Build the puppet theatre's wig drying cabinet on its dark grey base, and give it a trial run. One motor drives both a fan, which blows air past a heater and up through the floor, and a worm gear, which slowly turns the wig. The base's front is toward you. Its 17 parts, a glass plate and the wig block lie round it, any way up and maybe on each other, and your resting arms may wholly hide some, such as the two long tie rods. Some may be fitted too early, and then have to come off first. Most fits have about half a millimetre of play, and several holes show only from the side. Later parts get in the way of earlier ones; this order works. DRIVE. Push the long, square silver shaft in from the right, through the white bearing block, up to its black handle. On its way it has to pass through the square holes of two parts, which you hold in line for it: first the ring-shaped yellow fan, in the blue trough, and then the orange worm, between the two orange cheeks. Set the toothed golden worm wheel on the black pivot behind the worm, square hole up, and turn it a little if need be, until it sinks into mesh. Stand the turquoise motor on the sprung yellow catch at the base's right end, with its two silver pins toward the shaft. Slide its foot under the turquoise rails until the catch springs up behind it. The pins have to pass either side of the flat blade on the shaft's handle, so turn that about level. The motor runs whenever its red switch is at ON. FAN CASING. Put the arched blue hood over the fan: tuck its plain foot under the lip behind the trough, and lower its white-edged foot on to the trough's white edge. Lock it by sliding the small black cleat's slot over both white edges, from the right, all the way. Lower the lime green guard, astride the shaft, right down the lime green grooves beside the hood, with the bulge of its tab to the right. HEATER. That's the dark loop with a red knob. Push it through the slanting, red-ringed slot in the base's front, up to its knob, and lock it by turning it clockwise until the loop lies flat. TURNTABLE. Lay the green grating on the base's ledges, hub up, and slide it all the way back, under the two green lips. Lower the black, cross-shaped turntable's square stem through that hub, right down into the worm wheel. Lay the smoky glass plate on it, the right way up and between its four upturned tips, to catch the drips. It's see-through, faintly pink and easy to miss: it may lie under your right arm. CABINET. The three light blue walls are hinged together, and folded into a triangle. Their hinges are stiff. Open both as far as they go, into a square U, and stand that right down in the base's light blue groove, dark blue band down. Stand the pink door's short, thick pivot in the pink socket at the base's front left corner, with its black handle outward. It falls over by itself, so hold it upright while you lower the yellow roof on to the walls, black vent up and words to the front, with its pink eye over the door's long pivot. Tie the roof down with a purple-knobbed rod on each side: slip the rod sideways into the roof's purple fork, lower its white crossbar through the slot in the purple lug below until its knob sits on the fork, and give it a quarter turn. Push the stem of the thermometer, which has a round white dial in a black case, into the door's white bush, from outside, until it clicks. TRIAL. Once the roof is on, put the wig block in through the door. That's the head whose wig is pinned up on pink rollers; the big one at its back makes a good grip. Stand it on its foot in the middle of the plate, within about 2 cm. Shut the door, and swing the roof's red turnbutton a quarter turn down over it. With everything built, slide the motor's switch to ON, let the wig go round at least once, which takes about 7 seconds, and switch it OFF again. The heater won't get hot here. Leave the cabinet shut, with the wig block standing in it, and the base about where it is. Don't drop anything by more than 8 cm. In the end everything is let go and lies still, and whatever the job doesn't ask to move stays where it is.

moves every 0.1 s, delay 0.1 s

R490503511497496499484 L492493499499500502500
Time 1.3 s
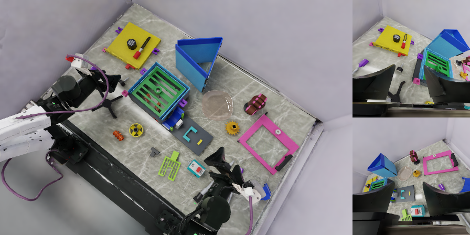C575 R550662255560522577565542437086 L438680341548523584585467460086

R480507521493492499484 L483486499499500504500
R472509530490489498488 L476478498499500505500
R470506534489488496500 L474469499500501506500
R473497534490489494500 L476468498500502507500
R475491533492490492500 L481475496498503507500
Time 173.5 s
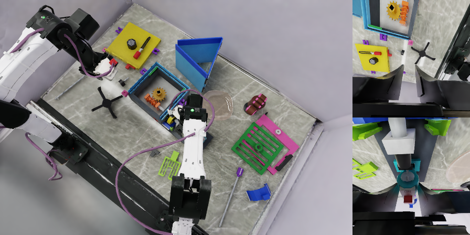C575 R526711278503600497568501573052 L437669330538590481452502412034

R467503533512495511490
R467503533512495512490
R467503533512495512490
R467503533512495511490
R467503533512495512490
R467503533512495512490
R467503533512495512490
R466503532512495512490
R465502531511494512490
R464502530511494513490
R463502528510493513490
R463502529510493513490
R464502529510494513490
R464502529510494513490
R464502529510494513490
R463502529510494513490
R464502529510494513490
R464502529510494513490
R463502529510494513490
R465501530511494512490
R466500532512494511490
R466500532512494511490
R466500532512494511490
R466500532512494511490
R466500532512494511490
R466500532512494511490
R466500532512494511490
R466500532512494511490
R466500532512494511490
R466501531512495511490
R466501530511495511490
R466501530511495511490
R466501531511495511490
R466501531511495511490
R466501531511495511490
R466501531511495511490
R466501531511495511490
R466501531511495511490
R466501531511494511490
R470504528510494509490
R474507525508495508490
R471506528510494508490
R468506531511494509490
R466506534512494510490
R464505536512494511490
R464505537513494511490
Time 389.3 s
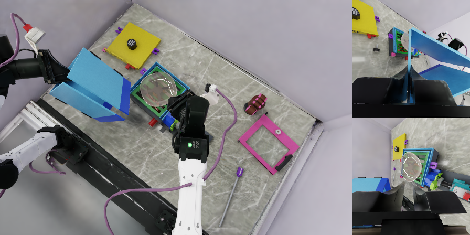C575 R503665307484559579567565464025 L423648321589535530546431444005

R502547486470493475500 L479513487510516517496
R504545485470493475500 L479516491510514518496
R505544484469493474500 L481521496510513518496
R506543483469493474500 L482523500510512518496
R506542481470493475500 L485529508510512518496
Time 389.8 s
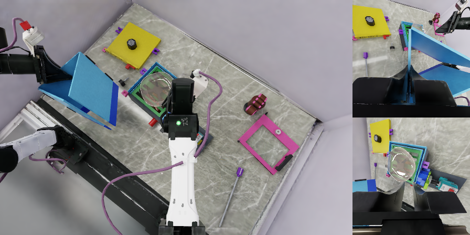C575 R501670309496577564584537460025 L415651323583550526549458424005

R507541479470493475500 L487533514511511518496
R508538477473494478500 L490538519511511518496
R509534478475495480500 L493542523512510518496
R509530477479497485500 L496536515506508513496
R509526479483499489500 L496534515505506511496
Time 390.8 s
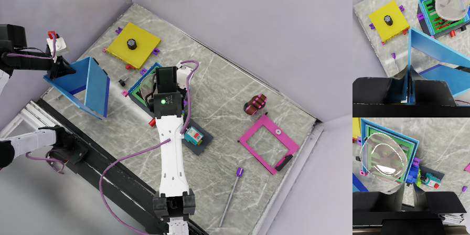C575 R502678307513589543593504464025 L408669337566568532542502409005

R502514491493500497500 L502526497496502502496
R501508494496500498500 L502523496496502501496
R501502498 L502521494495501499496
L502522493494501499496
L503522491494501499496
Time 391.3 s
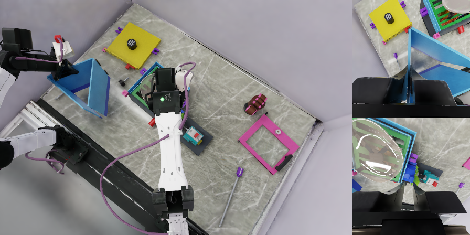C575 R502682304516592536593498464025 L408673339564569533541506409005

L503521491494501499496
L503521491494501498496
L503518490494501498496
L503514490494501498496
L503512490494501498496
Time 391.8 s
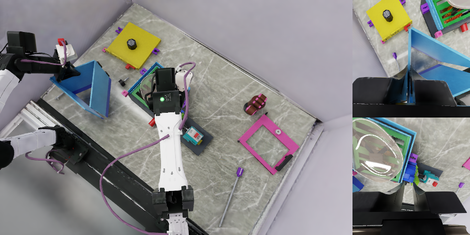C575 R502682304516592536593498464025 L407678340564569533541506409005

L503511490494501498496
L503511489493501498496
L503511489493501498496
L503510489494501498496
L503508491494501498496
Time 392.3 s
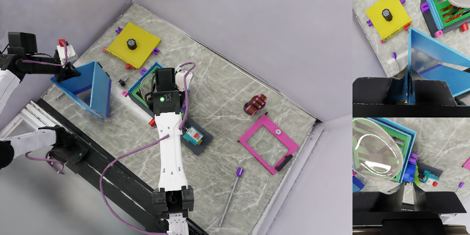C575 R502682304516592536593498464025 L407679339564570533541505409005

L503505492495501498496
L503501495497501498496
L503499496
L502499498
L502499499
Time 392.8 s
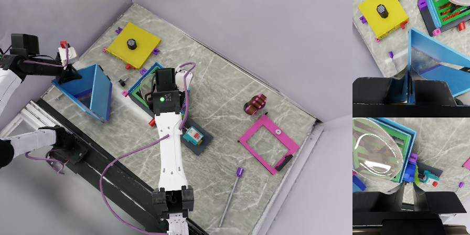C575 R502682304516592535593497464025 L408681337564571530541501409005

hold
hold
hold
hold
R497501500501493501475
R495503501502485501475
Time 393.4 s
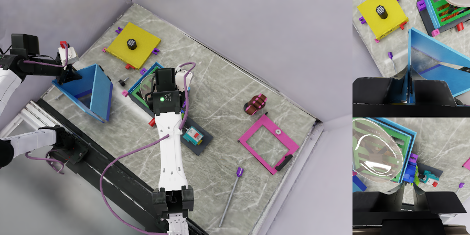C575 R502682304516592536593498464021 L408681337565570529540501408005

R492503501504477501484
R490497504506473502500
R489490508509471503500
R488488510510470503500
R489491509509469503500
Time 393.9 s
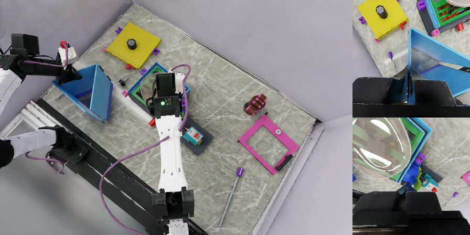C575 R500688303507593537599498486000 L408681337565570529540500408005

R489495508508469502500
R489495507508469502500
R489495507508470502500
R490493506508473503500
R490491507508476503500
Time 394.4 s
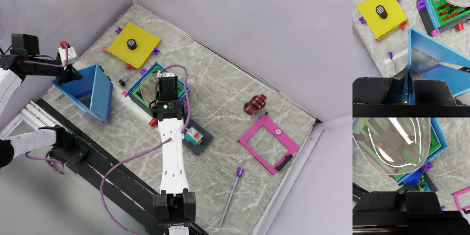C575 R497690304492591541598500520000 L408681337565570529540500408005

R491494508507482503500
R491496509506487503500
R492496508505491502500
R493497508503495502500
R493499508502497502500
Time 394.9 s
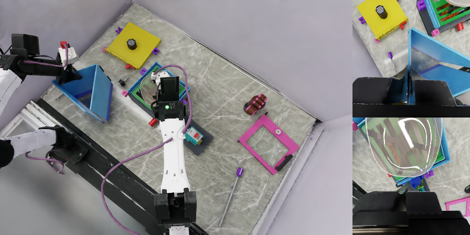C575 R495690306482588544592499540000 L408681337565570529540500408005

R492499509501498503500
R492499511501498503500
R492499513501498503500
R492500513
R492501511
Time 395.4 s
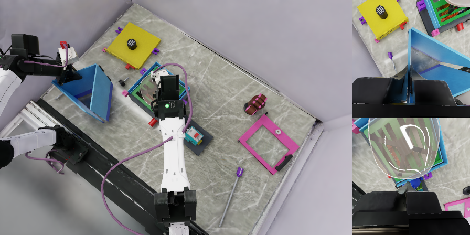C575 R495689308482587545592498540000 L408681337565570529540501408005

R491501510
R492502507
R492502504
R492503502
R492503501
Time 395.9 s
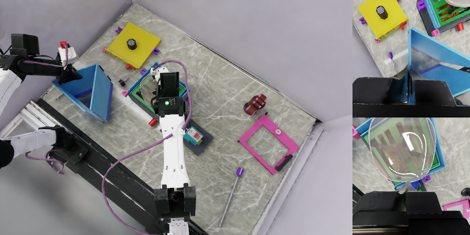C575 R495689311482587546592498540000 L408681337565570529540501408005

R492503502
R492503501
R492503501
R493502501
R494501500
R496499500
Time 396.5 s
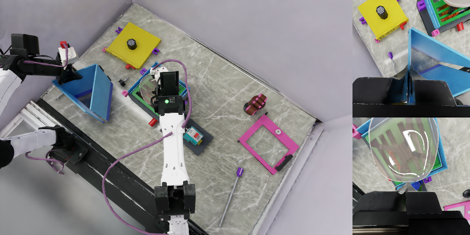C575 R493690311480587544591500541000 L408681337565570529540501408005

R498498500
R500498501
R501498501
R501498501
R501498501
R501498501
R501498501
R501498501
R501498501
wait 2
R504492493
R507485485
R494482480504501501500
R480479475506501502500
R475480478508501503500
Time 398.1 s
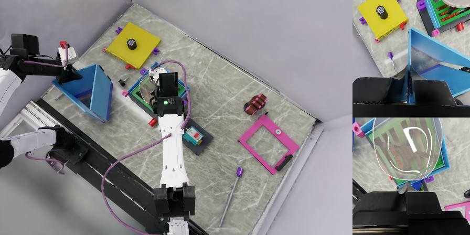C575 R492689308479587544591501542000 L408681337565570529540501408005

R464481487511501504500
R461487491511502504500
R460491492511504504500
R473493495509504503500
R473490496510505503500
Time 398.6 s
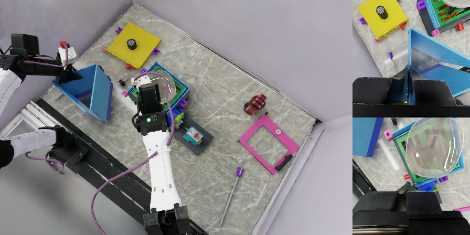C575 R478685302473583550590502544000 L408681337565570529540501408005

R473487497512505503500
R467487494513506504500
R473488495510504503500
R472487496511504504500
R473487497512506504500
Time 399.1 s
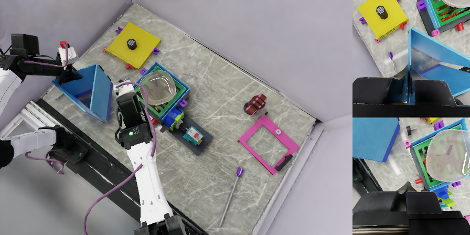C575 R463683299470577557589502545000 L408681337565570529540501408005

R468489494512506504500
R474489494510505503500
R472487496511505504500
R475487497512506504500
R470487495513507504500
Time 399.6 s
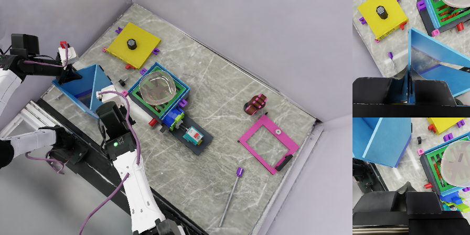C575 R449681296467569564589502545000 L408681337565570529540501408005

R476488495511506504500
R476486496511506504500
R481486499511507504500
R481487499511507504500
R480489497510506504500
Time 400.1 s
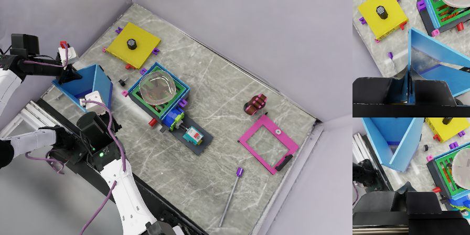C575 R436679294465562570590501544000 L408681337565570529540501408005

R487493498508505503500
R493495500507506502500
R497498501506506502500
R497500501505506501500
R497501500504505501500
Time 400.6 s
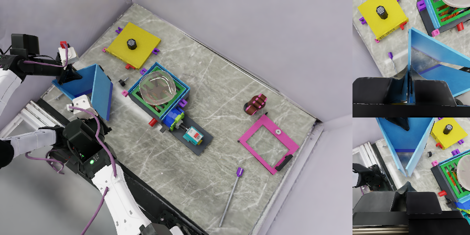C575 R429676292463556575590501543000 L408681337565570529540501408005

R497502500504505501500
R497502500504505501500
R497503501504505500500
R499505501503504500500
R502506502502504499500
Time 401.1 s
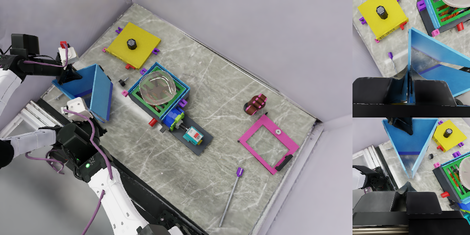C575 R425674291463552577590502543000 L408681337565570529540501408005

R505507503502504499500
R505508503501504499500
R505508503501504499500
R505509503501504499500
R505509502501504499500
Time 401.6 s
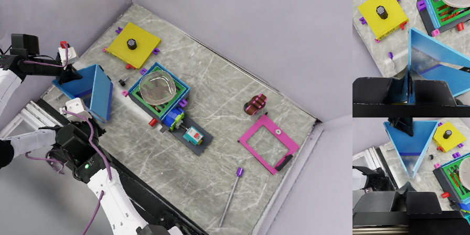C575 R425673291463551578591502542000 L408681337565570529540501408005

R504509501500503499500
R502505501
hold
hold
hold
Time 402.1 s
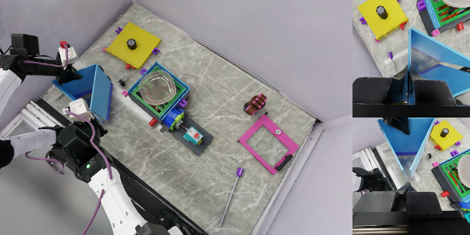C575 R426676292466551579592501539000 L408681337565570529540501408005

hold
R496500506
R494500512
R494499513
R493493516
R494487516
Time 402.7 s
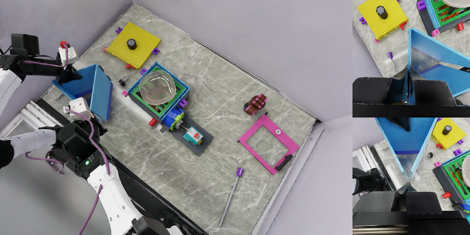C575 R424679294467553578592500539000 L408681337565570529540501408005

R495485515
R497487514
R498491512
R499492511
R499492510
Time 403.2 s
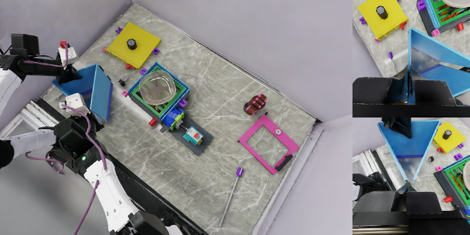C575 R421678297466551579592501539000 L408681337565570529540501408005

R499492511
R499491512
R499490510 L500500497
R499489508 L501500495
R499488507502498501500 L501501494497501499496
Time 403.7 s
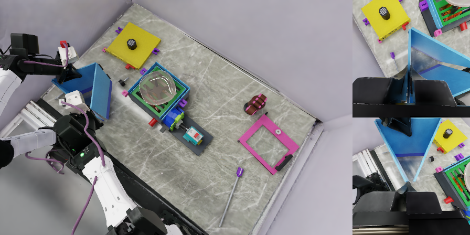C575 R421679299467552579592500538000 L408680339564570531540504409005

R500488507502498501500 L501501494497501499496
R499487507502498501500 L501501495497501499496
R499488507502498501500 L501500495
R499488507503499502500 L502500497
R498489505503499503500 L502499497
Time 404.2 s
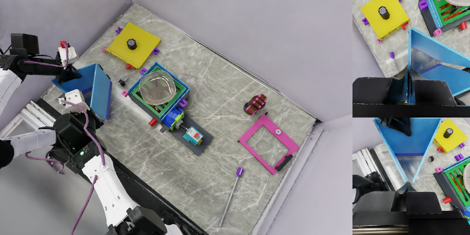C575 R421679300467554578592499539000 L408681338564570530540503408005

R497490503503499503500 L502499499
R497492502503500502500 L502498501
R497492502503500502500 L502498501
R497492503503500502500 L502498501
R497493502502500502500 L502498501
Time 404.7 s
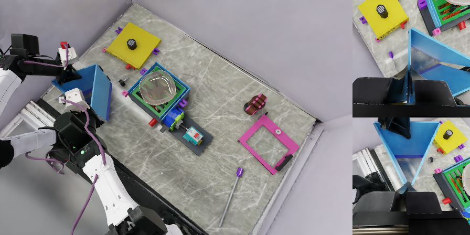C575 R421678300466553578592499540000 L408681337564571529540502408005

R498493502 L501498501
L500498504
R504507496497501498500 L499498507503499501496
R505509495497501497500 L498498507503499501496
R505509495497501497500 L498498507503499501496
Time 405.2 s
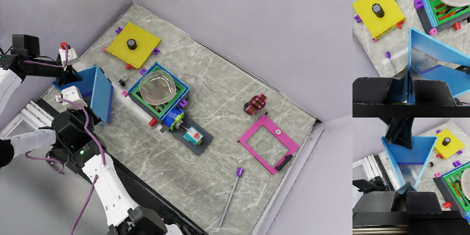C575 R419674302464548580591501540000 L408681335566570526539498408005

R505509495497501497500 L498497507503499501496
R506509496497501497500 L498498506503499501496
R506508496497501498500 L498498506503499501496
R505508496497501498500 L498500504
R503506496 L498500503
R502505497 L498501501
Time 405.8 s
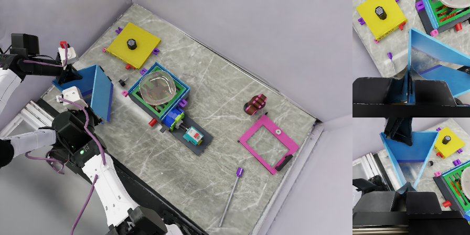C575 R420675302465550579592501540000 L409680337566570528539500408005

R502503498 L498501500
R503502498499500500540 L498502499
R503501497500500500540 L498502499
R502500496500500500540 L499502499
R500496495501499501540 L500502496
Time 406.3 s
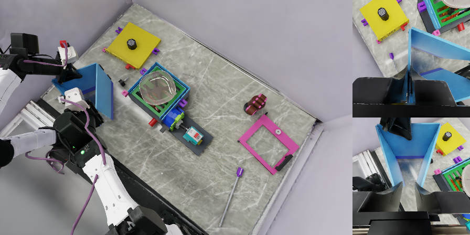C575 R421677301466552579592500540037 L408680338566569530539502408005

R501493496502499502540 L500502496
R501492496502500502531 L500502496
R500491497502500502510 L501502495
R499490497502500502500 L501502496
R500491498502500502500 L501501496
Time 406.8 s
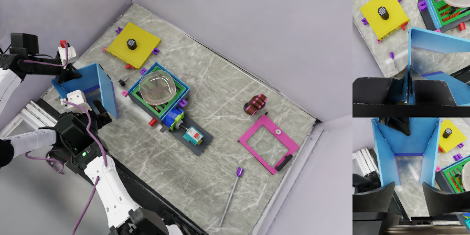C575 R423679299467553578592499539085 L408680338565570530540502408005

R501491497503500502500 L501501496
R500491497503500502500 L501501497
R499490499503500502500
R497488501503500503500
R497488502503500503500
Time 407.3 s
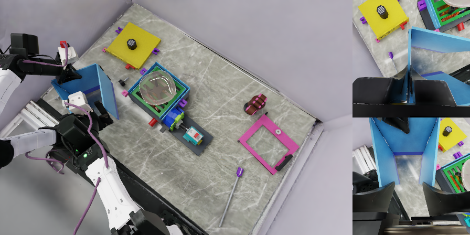C575 R424679298468554577592499539085 L408680337565570529540501409005

R496488502503499503500
R497488502503499503500
R497488502503499503500
R497489502503499503500
R497491501503499502500
R498496501
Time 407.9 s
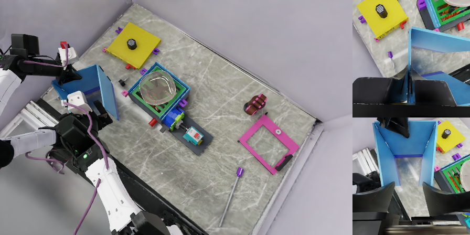C575 R423677298467552579592500539085 L408681337565571529540500409005

hold
R499504499
R500505499
R500505499
R499504499
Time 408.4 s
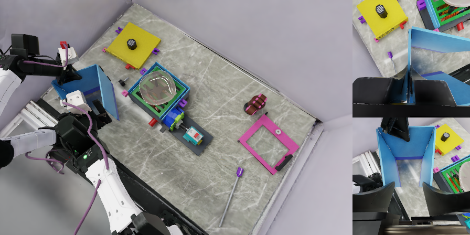C575 R423675299466550580592501539085 L408681337565570529540500408005

R499503499
R499502499
R499502499
R499502499
R499502499
R500502500
R500502499
R500502500
R500502500
R500502500
R497498498 L500496502
R493494497 L501492502
R490490496 L502488502
R488486495 L502484503
R487482497 L502481503
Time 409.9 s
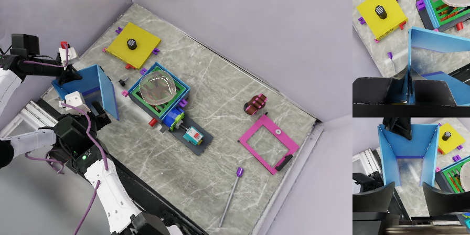C575 R422675297465551579591500540085 L409680337565570528539501408005

R486482497 L501481503
R485484496 L501483502
R484487496499502501500 L501484502
R484489496 L501485502498498500496
R484490497498503501500 L501486502497498500496
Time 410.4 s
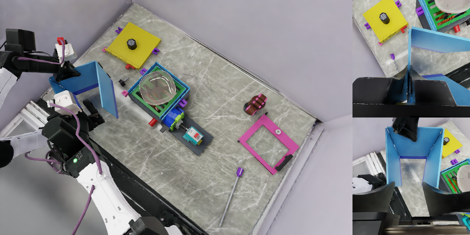C575 R419669296465550579591499541085 L409675337566569529538503408005

R485492496498502500500 L501486502497498500496
R486492497498503500500 L501486502496497500496
R489496498498502501500 L501490501496497500496
R492500499498502501500 L500493501496497500496
R495503499498502501500 L499497500496496500496
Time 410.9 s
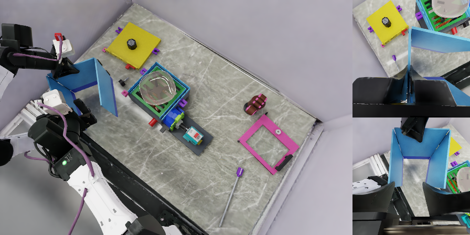C575 R415664295465550579591499541085 L410670338566569529537504407005

R495503500498502501500 L498497501496496500496
R495503500498502501500 L498497501497496500496
R495503500498502500500 L498497501497496500496
R496503500 L499497501497497500496
R496503500 L498499501497497501496
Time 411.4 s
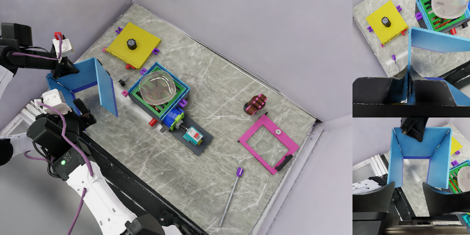C575 R414664295466550579592500540085 L410669338566569529538503407005

R497504499 L498500500498498501496
R496503498 L498501499
R496503497
R496502497
R496501498
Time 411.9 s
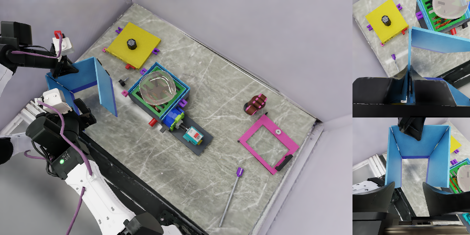C575 R414664296468551580593499538085 L410669338565570529539502408005

R497501498
R498501498
R498501498
R498501499
R498501499
R498501499
R498501499
R498501499
R498501499
R498501499
R498501499
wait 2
R510501505
R521501510
R531501514
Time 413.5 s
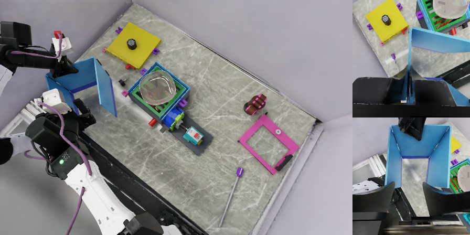C575 R414665295467551579592500538085 L410669338565570529539501408005

R540500518
R542491519503502500500
R540479519505504501500
R539470518508505502500 L500501502502503501496
R540467520509506502500 L500501502503503501496
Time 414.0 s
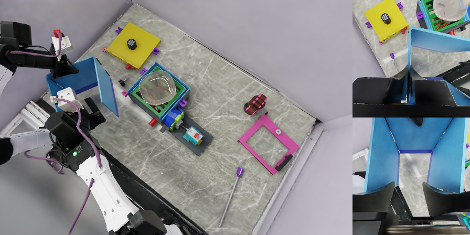C575 R418673296463558573590502544085 L410669338565570529542498409005

R541469520508506502500 L500501502503503501496
R540472519508507501500 L500501502502503501496
R537474517507507501500
R533476514507507500500
R534475515507507500500
